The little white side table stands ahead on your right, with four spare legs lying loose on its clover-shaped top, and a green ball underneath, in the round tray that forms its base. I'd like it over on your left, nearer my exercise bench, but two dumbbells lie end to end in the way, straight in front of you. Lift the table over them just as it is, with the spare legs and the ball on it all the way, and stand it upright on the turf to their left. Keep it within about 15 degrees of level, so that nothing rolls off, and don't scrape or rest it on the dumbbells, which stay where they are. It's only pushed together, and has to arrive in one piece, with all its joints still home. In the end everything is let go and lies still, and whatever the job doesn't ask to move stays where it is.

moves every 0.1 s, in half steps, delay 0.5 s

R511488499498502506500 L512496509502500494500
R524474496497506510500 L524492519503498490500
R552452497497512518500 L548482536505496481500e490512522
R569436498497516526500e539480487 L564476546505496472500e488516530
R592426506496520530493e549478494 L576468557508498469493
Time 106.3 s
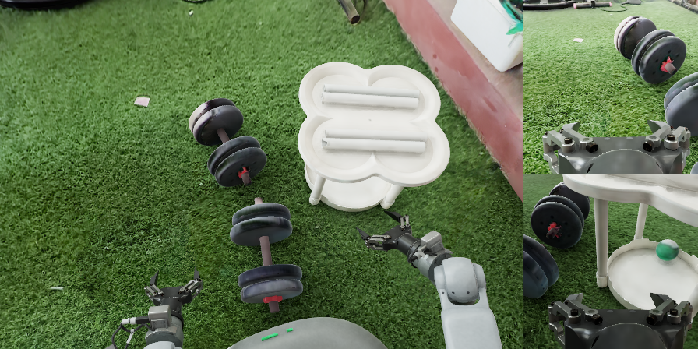C564 R574759343460561568586500551097e601705202 L441757307490563577599499513096e464700160

R603424511494520530493 L584464564509496465493
R607422524494522531492 L591468563508494463492e525524548
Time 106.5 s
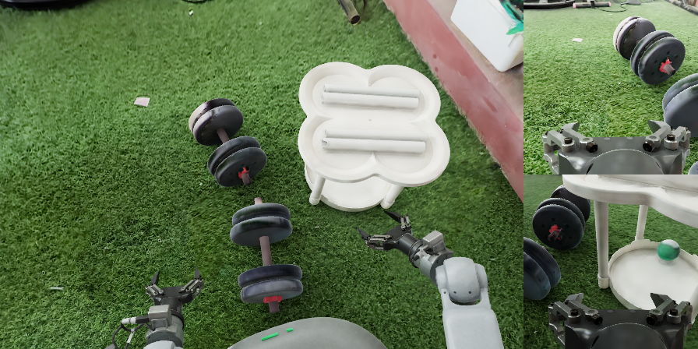C564 R576757343458561568587504550097e601704201 L443757309492562578599496514096e464701161

R609426533493522533495e557484528 L587468562508494463495e515522545
R609432548495522534494e614444524 L587468562509496465494
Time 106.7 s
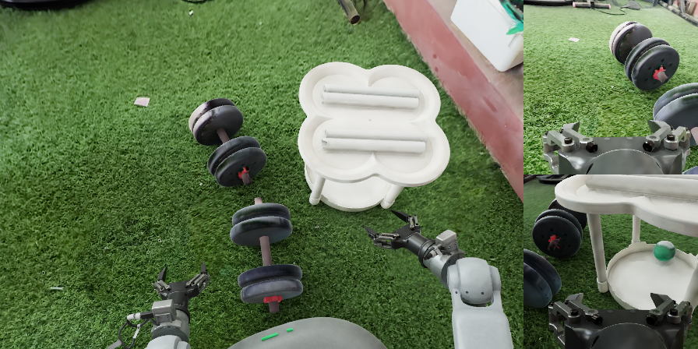C564 R581750342455556570588515545097e603703200 L450755313497562579598486515096e465703164

R612448553494520531500 L587468562510494463500
R601462564492518529494 L589470563508494463494e528516549
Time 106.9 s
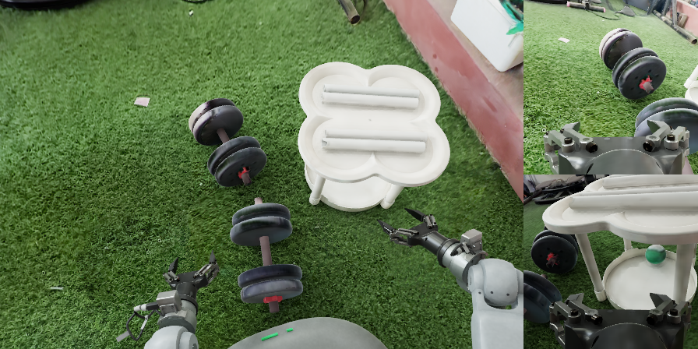C564 R590743343454553571589526538092e607702201 L458751319503559581595473516091e467705168

R598466576492520531500e594442560 L587470562508494463500e514514547
R584478591491520533494e579452577 L587470562507496465494
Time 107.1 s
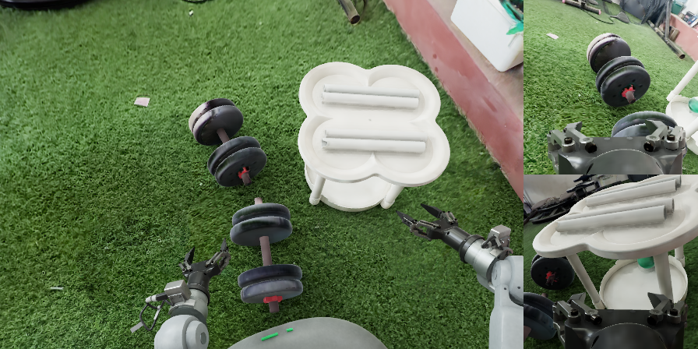C564 R599734346452547574586540531089e613700203 L467748326509556582590460518088e470707173

R575490599490518530500 L589474561507496465500
R558502609491518533494 L587472562507496465494e482514553
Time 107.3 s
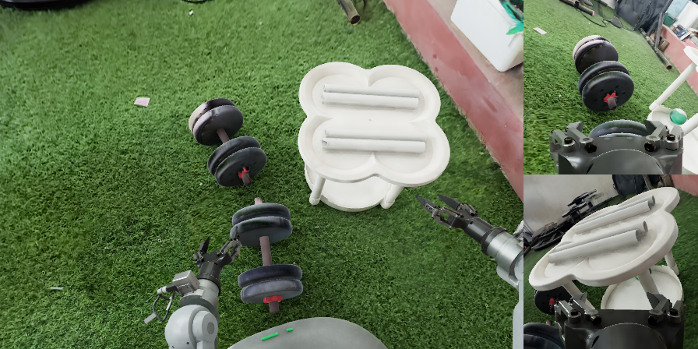C564 R610728352452542577582552523085e623695207 L476745332514551585583448518085e474709178

R550510615491520533500e519492607 L587476562507496465500e472512557
R529528615491520535494e502500608 L586476564507496465494
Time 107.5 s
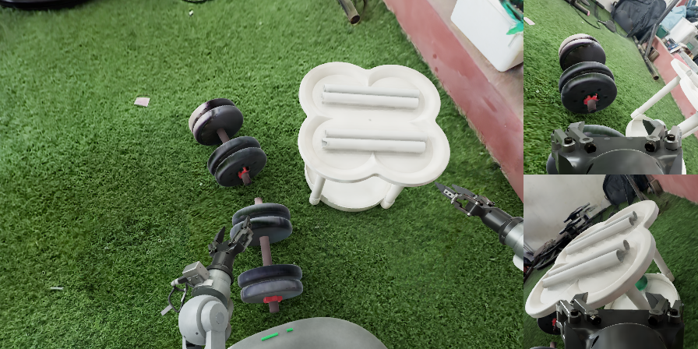C564 R619723360452537580576563516082e632690212 L485741339519546587575436518082e477711182

R519534617491520535500 L589480563505496464500
R500540608491518533495 L583480561507496467494e477506572
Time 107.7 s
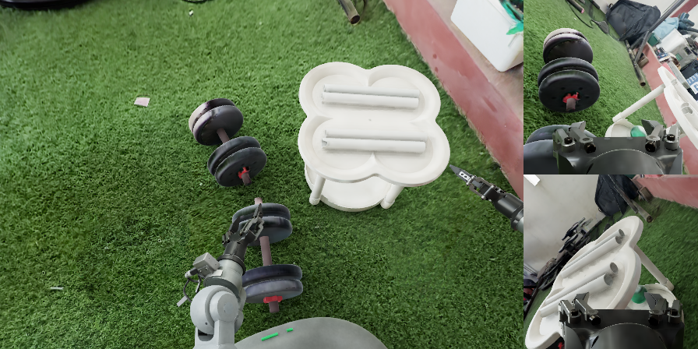C564 R628720373454533582567574508078e638687224 L496737347524539589562423517078e478712189

R490542599492518531500 L575484559508498471500e470504575
R485540573493514525500e475502570 L555494544503498480500
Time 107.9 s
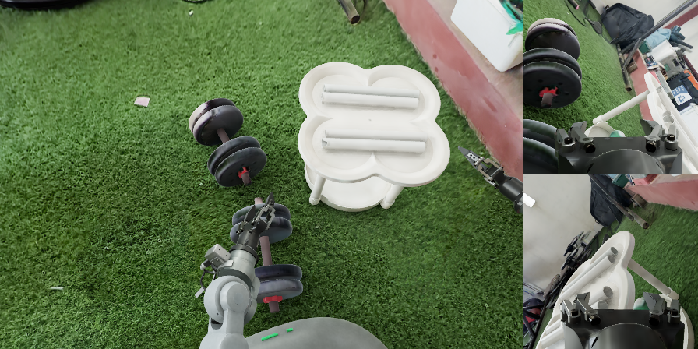C564 R631720382455530584559581503076e639687232 L503734352526534590554417516075e477713193

R485532550495510519500e491492549 L539498531502498486500
R492526521495502505500 L523498516502500492500e489500526
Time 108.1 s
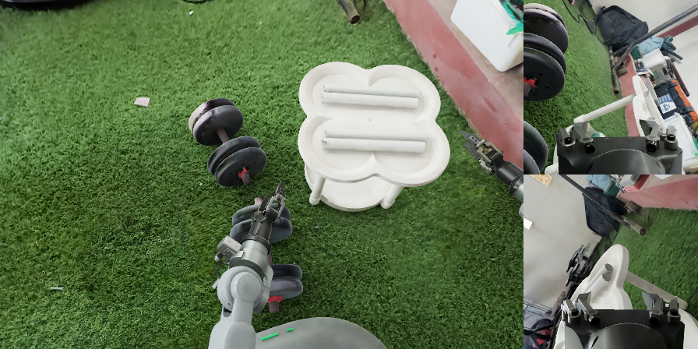C564 R633722394458526587549587497073e637688243 L511732358529528592541410515072e475714200

R498510506 L509502506e486500513
hold
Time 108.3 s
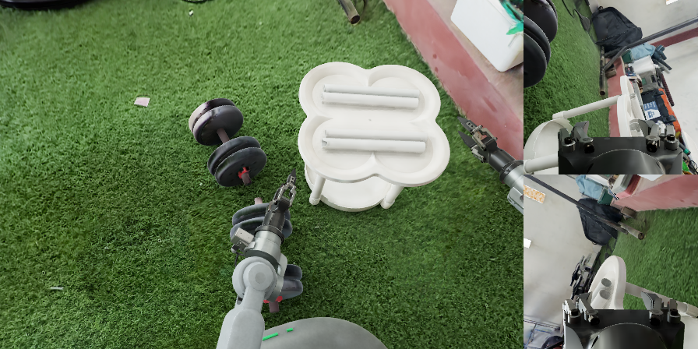C564 R633725405461524589539592492071e633690253 L519729364530522593530405512069e474714206

hold
hold
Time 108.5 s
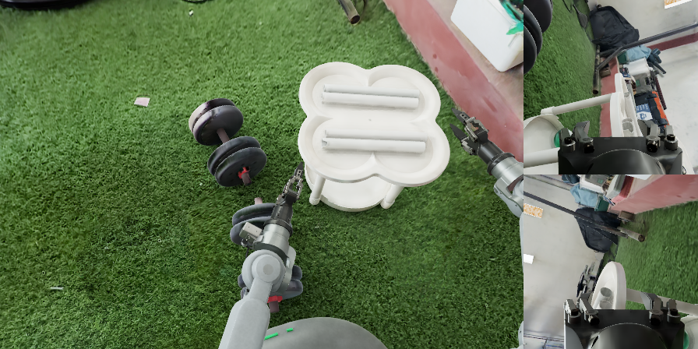C564 R631728410463522590531595490070e631690258 L523728368531520593525404512069e473714211

hold
hold
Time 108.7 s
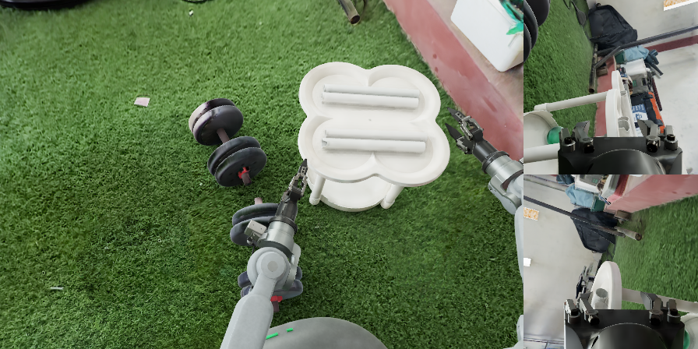C564 R631729411463523590531595489070e631690260 L524728368531519593524404512069e472714212

hold
R493504517 L506502518
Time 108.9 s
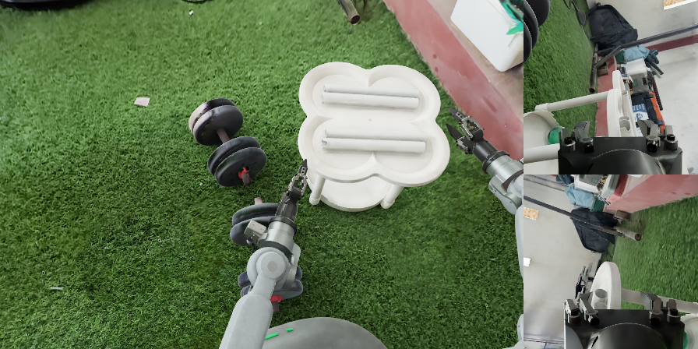C564 R631729412462523590531594489070e631689261 L524729369531519593525404511069e472714213

R486508536 L511504536
R477512556499500502495 L518508557500500500495e480490573
R472522565499502502495e476478574 L523514568499500502495e471484592
R471524563498502501488e476474576 L522518566499502504489
R474532553496498499491 L521520560498502501491
R483522541498500499487 L517516546498500499487e482478568
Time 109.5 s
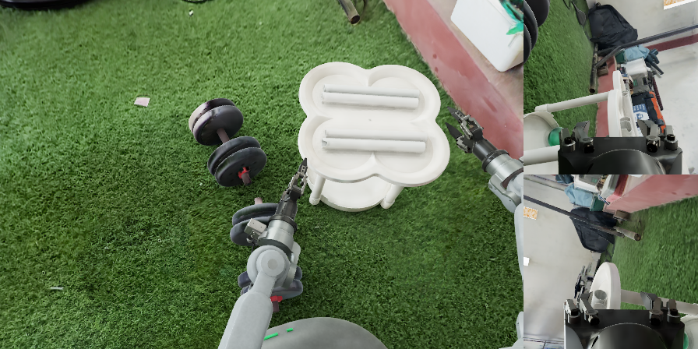C564 R630729415462523590531594489070e630689264 L525729372531519593524404511069e471714217

R486522529498502501492 L515510535499500502491e481480555
R492516514498500499460 L508510517499500502460
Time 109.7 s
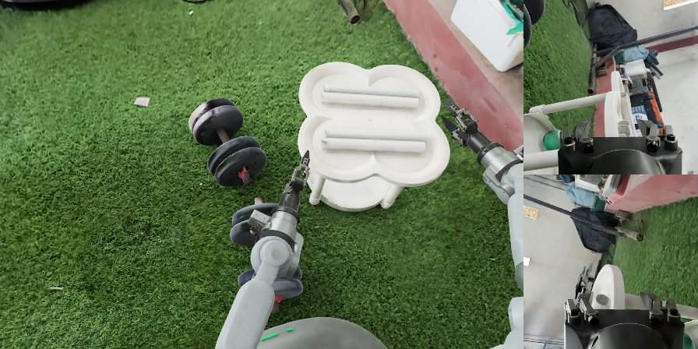C564 R627729422463521590530595490067e627687271 L527729379531518593524404511065e469712225

R495506505500500500460 L501506504499500502460
R498504499500500500460 L501502498500500500460
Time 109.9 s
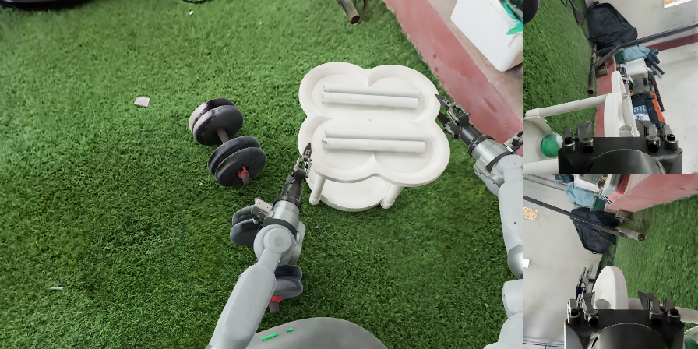C564 R625731428462522590531595490059e624685278 L529731385531519593524404512058e467710233

R498502499499500502477 L502500499500500500478
R498504499498500501479 L502500499500500500480
